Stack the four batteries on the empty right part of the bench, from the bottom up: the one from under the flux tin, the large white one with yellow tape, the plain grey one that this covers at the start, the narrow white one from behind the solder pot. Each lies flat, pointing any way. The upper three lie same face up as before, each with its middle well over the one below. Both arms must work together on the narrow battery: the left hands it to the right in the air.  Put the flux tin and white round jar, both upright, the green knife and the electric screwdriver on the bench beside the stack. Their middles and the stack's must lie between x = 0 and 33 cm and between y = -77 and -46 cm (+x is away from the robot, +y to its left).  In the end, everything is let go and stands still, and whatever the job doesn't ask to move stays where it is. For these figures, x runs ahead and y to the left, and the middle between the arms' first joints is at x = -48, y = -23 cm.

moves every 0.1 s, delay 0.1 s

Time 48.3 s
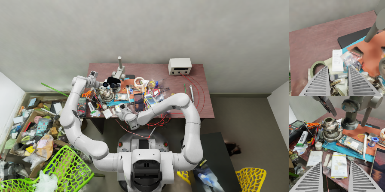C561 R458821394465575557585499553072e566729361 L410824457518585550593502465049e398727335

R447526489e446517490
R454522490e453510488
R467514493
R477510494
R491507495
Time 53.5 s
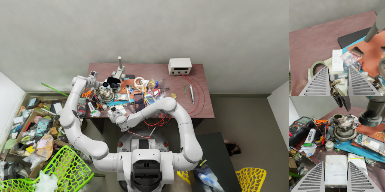C561 R447829393464575555584500555062e555735359 L410824457518585550593502465049e398727335

R563466508
R563467508
R564471509
R565474510e563461481
R567479511501499500490e565464472
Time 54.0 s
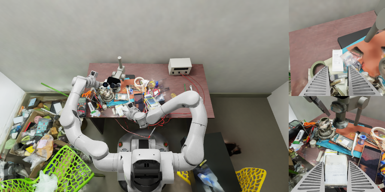C561 R478815395465575555584499555062e584716358 L410824457518585550593502465049e398727335

R565478514
R566483516502498501490
R566487516
R567490518501498501490
R566491519e554512436
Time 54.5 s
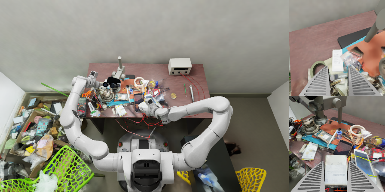C561 R512811400462575554581499558062e615706338 L410824457518585550593502465049e398727335

R567493522502498501490e546524434
R569498520
R569499520501500501490
R567498523
R568502524e508543456
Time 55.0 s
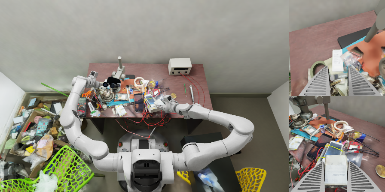C561 R544812408460575552579500562062e634715310 L410824457518585550593502465049e398727335

R567504524e503544464
R567514520
R565515521
R565513527502503500490
R564520524501503499490
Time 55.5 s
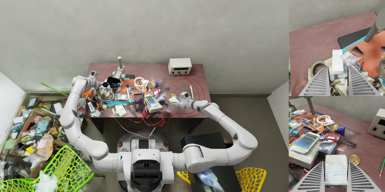C561 R576817418460574553580500561062e636727297 L410824457518585550593502465049e398727335

R556538516500502499490
R548552510499502499490e499504520
R529558500e498509520
R515559491496500499490
R505546490497499499490
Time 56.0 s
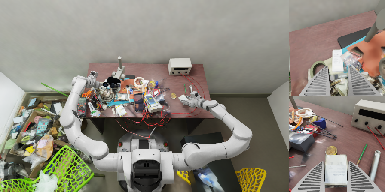C561 R598833428462573557582498557062e636728304 L410824457518585550593502465049e398727335

R502532495
R500521497
R500515497
R500510498
R500507499
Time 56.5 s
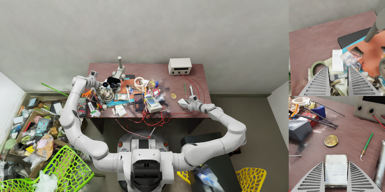C561 R599845426462574555582499558062e635730309 L410824457518585550593502465049e398727335

R500504500500500500518
R501502500500500500518
R501501501500500500514
hold
hold
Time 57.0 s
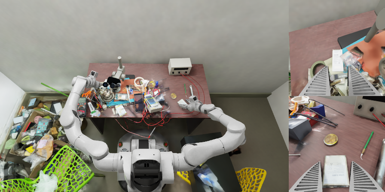C561 R599846426462575555582499557078e634730310 L410824457518585550593502465049e398727335

hold
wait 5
R500495499
R501490498
R502478496
R503467495
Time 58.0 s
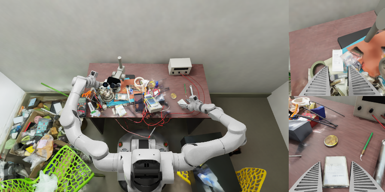C561 R599843425462575555582499558078e635730308 L410824457518585550593502465049e398727335

R497453496501499500500
R491444496502498501500
R469447495504495502496e500500475
R450453495505493502500
R439455499505490502492
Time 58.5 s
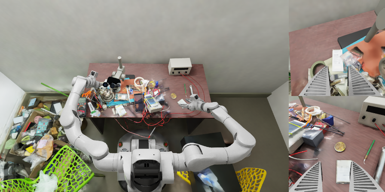C561 R591826419458575552579501562075e636729296 L410824457518585550593502465049e398727335

R463476499503493501495
R489495497
R501501499
hold
hold
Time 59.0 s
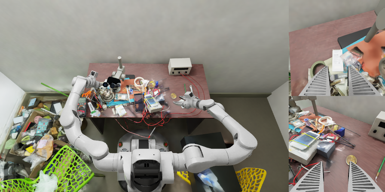C561 R579817418453572551574500568068e636727296 L410824457518585550593502465049e398727335

hold
hold
hold
hold
R488496498499499498476
R477492497498498497476
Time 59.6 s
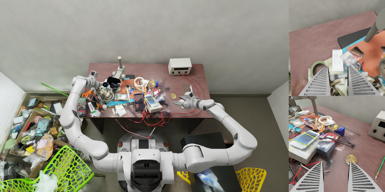C561 R579817418453573551574500568061e636727297 L410824457518585550593502465049e398727335

R458488493496496497491
R447490487495494496500e497476530
R437493482496493495500e494478534
R434498478495494496500
R432501478496494498500
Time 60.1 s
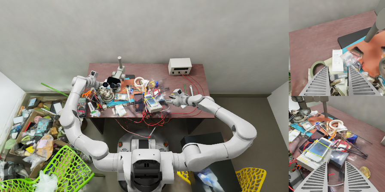C561 R555809416454577545569498573044e634717309 L410824457518585550593502465049e398727335

R432502479498494499500
R430503478500495500500
R430504478500495501500e481501537
R430506477500495502500e478507539
R432511475499496502500
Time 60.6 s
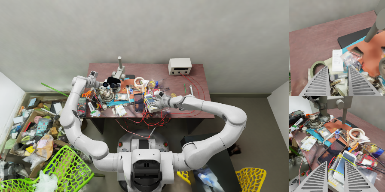C561 R521806408451577542563497578044e626710327 L410824457518585550593502465049e398727335

R429510478499496502500
R428509482500495502500
R429513488500494502500e458520543
R429516492500494502500e455528539
R433525495499493501500
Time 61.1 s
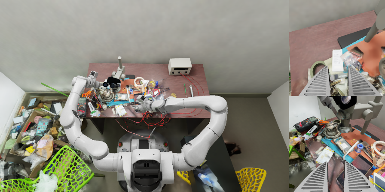C561 R486808402445574540556497583044e608713347 L410824457518585550593502465049e398727335

R432526499499492501500
R431524507500492502500
R431525510500491503500e447539518
R433526511500491503500e448543512
R439532510499492501500
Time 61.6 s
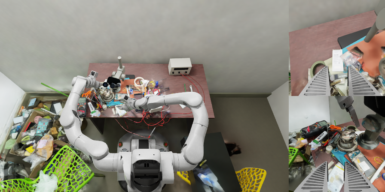C561 R453818407438571533545498589044e583726359 L410824457518585550593502465049e398727335

R446526507499493501500
R452518506500493502500
R466513504500495502500
R476509502500497501500e478518495
R486504500e489513497
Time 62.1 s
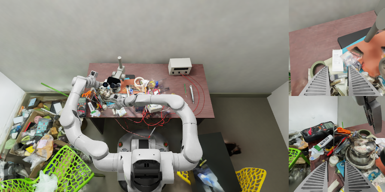C561 R432828412433570526535498594044e563738360 L410824457518585550593502465049e398727335

R495503497
R498502497
R498500498
R498500498
R498499499
R498499499
hold
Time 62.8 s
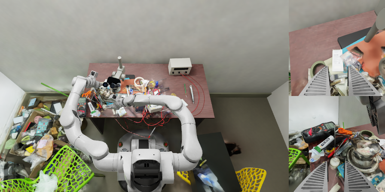C561 R430829411433570525534499594044e560742359 L410824457518585550593502465049e398727335

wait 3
R492510502
R485520504
R481525503
R480526503
R484520501
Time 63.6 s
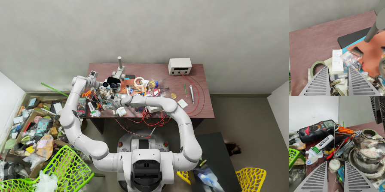C561 R424836413433570525534499594044e553747357 L410824457518585550593502465049e398727335

R489515499
R493509500
R495507501e494511494
R497504501e497510495
R499505499
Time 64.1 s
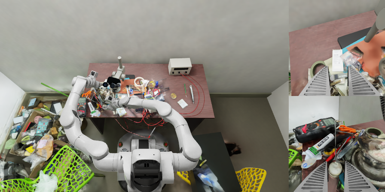C561 R419841414433570525534498594044e546752353 L410824457518585550593502465049e398727335

R500504499
R499502500
R500501500500500501480
R500501500500500501480
R500500500500500500489
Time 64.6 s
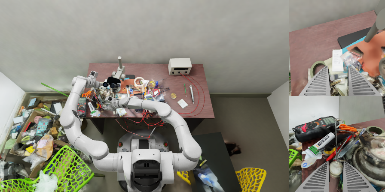C561 R419842414433570525534499594035e546754352 L410824457518585550593502465049e398727335

R500500500500500500490
R500500500500500500490
R501500498
R502499495
R503496489
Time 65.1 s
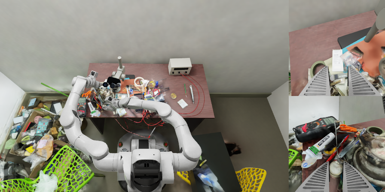C561 R419842413433569525534499594035e546754352 L410824457518585550593502465049e398727335

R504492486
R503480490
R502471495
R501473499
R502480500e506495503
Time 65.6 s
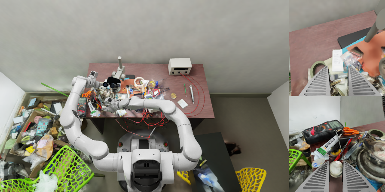C561 R420835408432569525534499594033e552750355 L410824457518585550593502465049e398727335

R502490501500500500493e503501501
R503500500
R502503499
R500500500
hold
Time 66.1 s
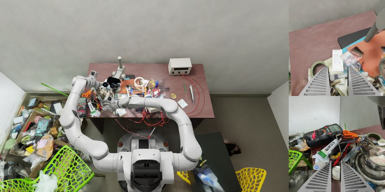C561 R420831408432569525534499594022e553749356 L410824457518585550593502465049e398727335

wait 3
R503507500500496500516
R505515501500492499516
R503521504500492499520
R498523503500494499513
R495519501500496500507
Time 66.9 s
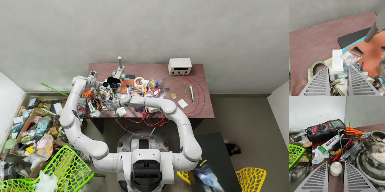C561 R422837409431570518525499597044e551750355 L410824457518585550593502465049e398727335

R493514500
R494509500
R495507499
R497505499
R498504499
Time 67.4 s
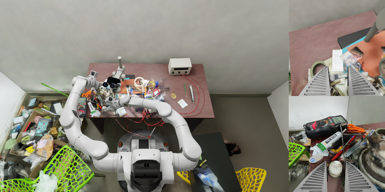C561 R419842410431570517523499597047e546754352 L410824457518585550593502465049e398727335

R498503499
R499502499
R499502499500500500476
R500501499500500500476e499506497
R500501499500500500488
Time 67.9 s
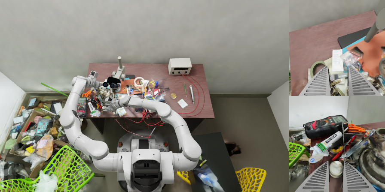C561 R418842410431570517522499597036e545755351 L410824457518585550593502465049e398727335

R502504498499500499489
R501501500500500499489
R503498499
R506496498
R506484498
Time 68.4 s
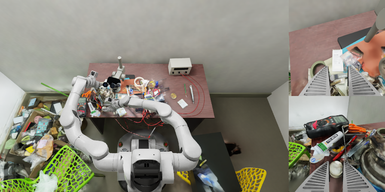C561 R419843408431571516522499598035e546755351 L410824457518585550593502465049e398727335

R503472499
R500469501
R500474502
R500484502
R499491503
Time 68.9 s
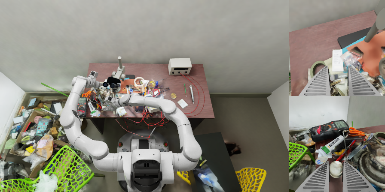C561 R421834407432571516522499598035e550750355 L410824457518585550593502465049e398727335

R498495503
R498495503
R498495502
R498495502
R499497502
R500498501
